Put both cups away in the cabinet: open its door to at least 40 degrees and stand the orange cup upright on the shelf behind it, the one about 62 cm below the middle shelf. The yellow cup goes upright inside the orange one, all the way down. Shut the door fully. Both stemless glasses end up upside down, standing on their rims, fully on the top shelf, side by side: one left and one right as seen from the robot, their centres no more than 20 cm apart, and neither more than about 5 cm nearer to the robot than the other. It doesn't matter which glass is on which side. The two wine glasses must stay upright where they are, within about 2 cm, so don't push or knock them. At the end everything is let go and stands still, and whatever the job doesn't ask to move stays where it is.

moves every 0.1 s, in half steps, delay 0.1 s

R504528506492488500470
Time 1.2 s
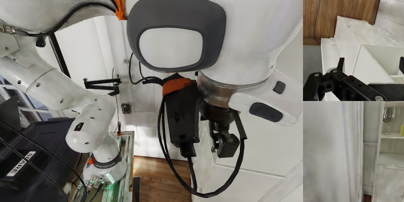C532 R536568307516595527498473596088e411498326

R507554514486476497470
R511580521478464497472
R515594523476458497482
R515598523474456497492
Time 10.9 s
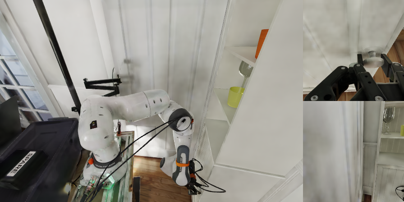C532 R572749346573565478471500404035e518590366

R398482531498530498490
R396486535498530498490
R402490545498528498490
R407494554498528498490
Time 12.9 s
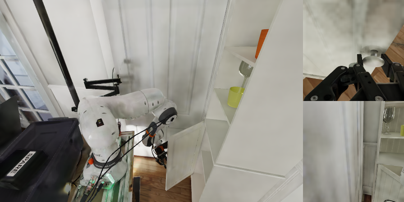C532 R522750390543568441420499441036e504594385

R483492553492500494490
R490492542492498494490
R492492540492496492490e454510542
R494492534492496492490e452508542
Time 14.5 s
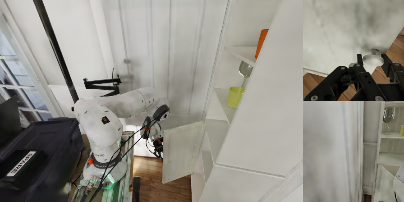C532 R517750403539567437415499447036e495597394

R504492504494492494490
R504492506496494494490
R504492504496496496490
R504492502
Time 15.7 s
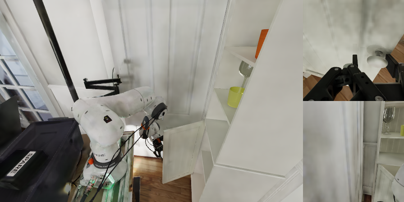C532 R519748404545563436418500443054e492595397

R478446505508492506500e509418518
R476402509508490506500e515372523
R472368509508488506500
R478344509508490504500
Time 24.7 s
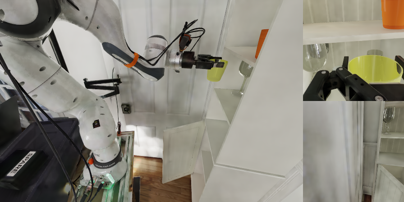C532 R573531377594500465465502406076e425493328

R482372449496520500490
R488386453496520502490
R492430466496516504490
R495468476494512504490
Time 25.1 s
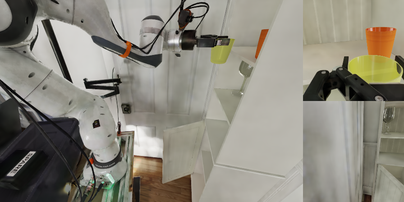C532 R571512372592499460460503408076e419495324

R497494482494510504490
R497506484496510504490
R497506484496510504490
R497506484496510504490
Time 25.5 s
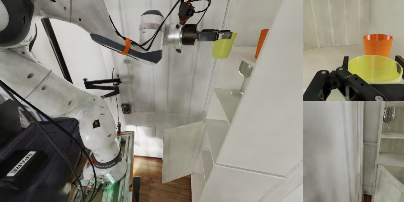C532 R571510371591499459459502409076e419495324

R496506490496508504490
R498504496
hold
hold
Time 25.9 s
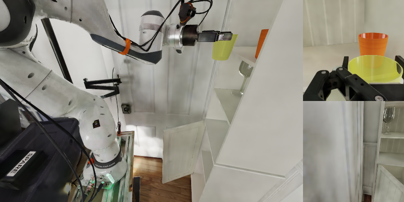C532 R570511369590500456456500410076e419495324

hold
hold
hold
hold
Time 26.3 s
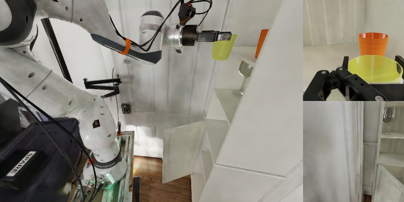C532 R570511370590500456456500410076e419495324

hold
hold
hold
hold
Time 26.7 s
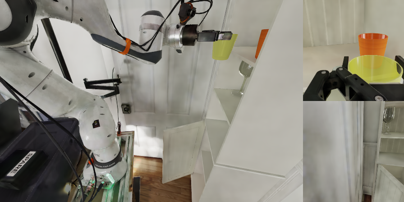C532 R570510369589500455455500411076e420495325

R512464493498508496490
R525426485496518494490
R539390478494528492490
R549374476494534492490
R557372477494534492490
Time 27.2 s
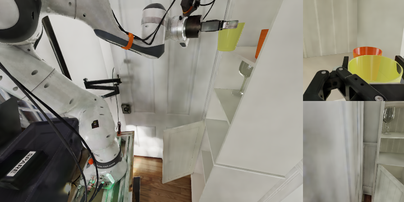C532 R574494365582494444443500418076e425493329

R563376477494534492490
R570408469496526494490
R574434463496520496490
R570462459496512498490
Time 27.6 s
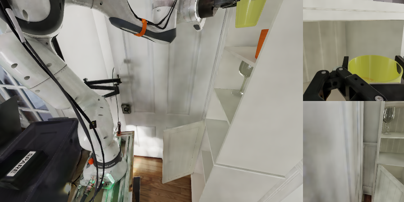C532 R581482360575492434434500425076e433491334

R562478459496506498490
R552486462
R537488478
R533492486496496496490
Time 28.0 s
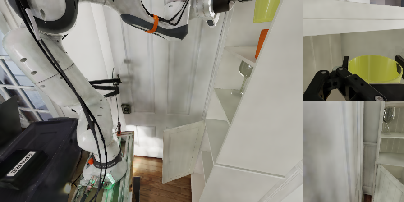C532 R589481353571492430430500429076e439491336

R528496491496494496490
R528498491496494496490
R526500491498494496490
R526500491498494496490
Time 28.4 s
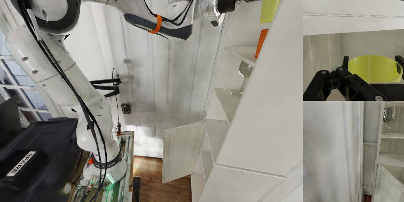C532 R591481351571491430430499429076e441490337

R524500493498494494490
R524500493498494494490
R524500495500494494490
R520498499500494494490
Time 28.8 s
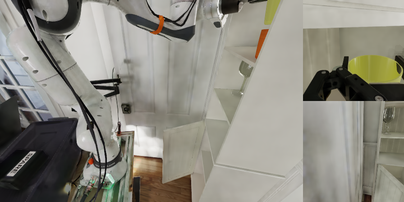C532 R593482349571491430430498429076e441490337

R516496503500494494490
R514494505498494494490
R512492505498494494490
R512492505498494494490
R512494505498494494490
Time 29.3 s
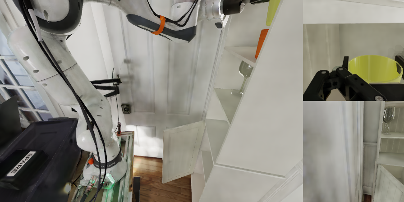C532 R594482349571491430430499429076e442490337

R510496502500494496490
R506500502
hold
hold
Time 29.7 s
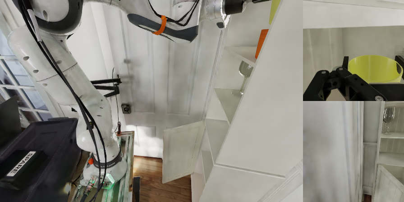C532 R595482349573490432432500427076e442490337

R498500504
R496500504
R496500502
hold
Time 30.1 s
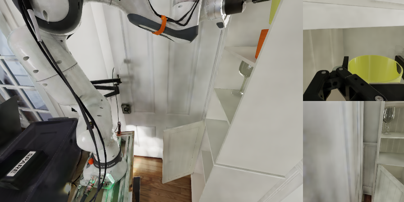C532 R595482350573490432432500427076e442490336

hold
R496500498
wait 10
R500508498
R500514498502502502490
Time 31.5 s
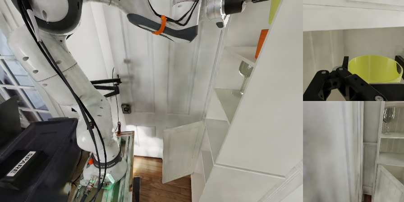C532 R595482350573490432432500427076e442490336

R502518498
R502522496504502504490
R502524496506502504490
R502526496508502504490
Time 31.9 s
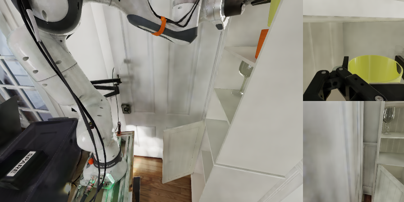C532 R595484349573491432432499427076e442490336

R504526498508500504490
R504526498508500504490
R504524498508500504490
R504526498508500504490
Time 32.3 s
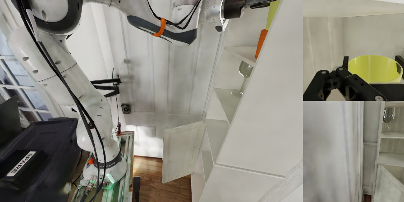C532 R595487349573493432432499427076e442490336

R506526500508500502490
R506526500508500502490
R506528500508500502490
R506528500508500502490
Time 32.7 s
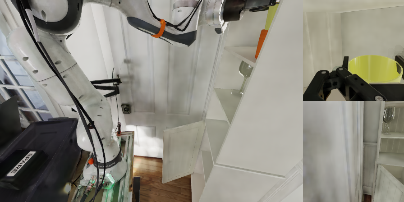C532 R595490348573495431431499427076e442490336

R506528500508500502490
R508528502508498502490
R508528502508498502490
R508528502508498502490
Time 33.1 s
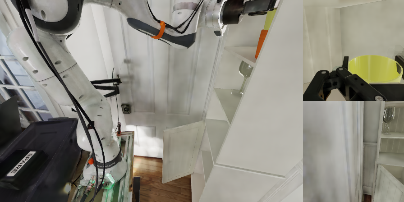C532 R595492348572496431431499428076e442490336

R508526502508498502490
R508526502508498502490
R510526502506498502490
R510528504506498502490
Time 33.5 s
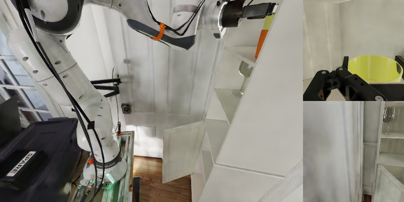C532 R595495348572498431431499428076e442490336

R510530504506498500490
R510530504506498500490
R512528505
R512528505
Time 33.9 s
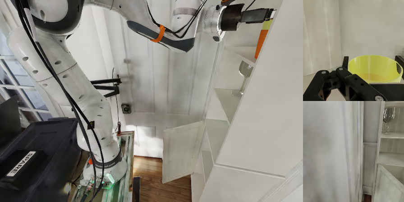C532 R595498348572498431431499428076e442490336

R512526505
R512526505
R514524505
R514518507
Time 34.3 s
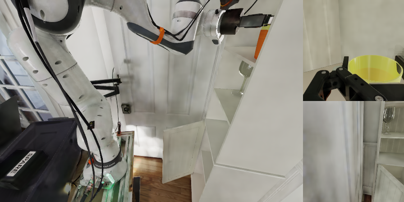C532 R595501347572499431431499428076e442490336

R514512507
R512506507
R512504507
R512504507
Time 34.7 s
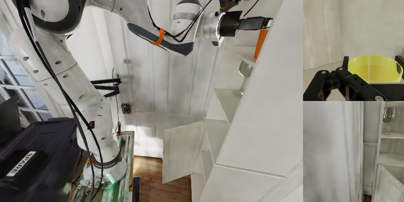C532 R595502347572499431431500428076e442490336

R512504505
R512502505
R510502504
R510502502
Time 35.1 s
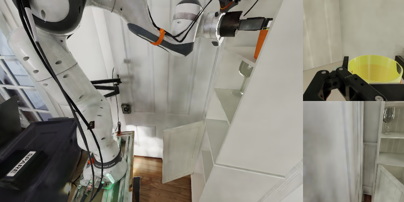C532 R595503348573499431431501427076e443490336

R508502502
R506502500
R504502500
hold
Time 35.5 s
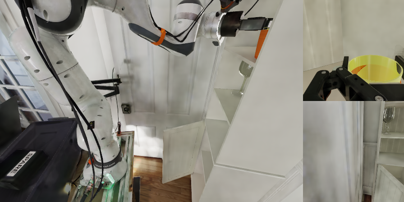C532 R596503348573500432432501427076e443490336

hold
hold
hold
R500502498500500500514
R502502498500500500512
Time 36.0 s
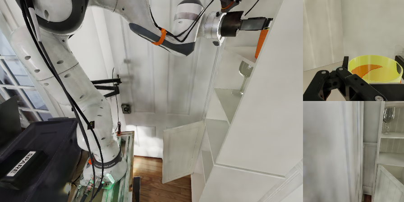C532 R596503348573500432432501427076e444490337

R502516500508500510512
R502528500517500519507
R498532504525502527500
R498526508526502533500
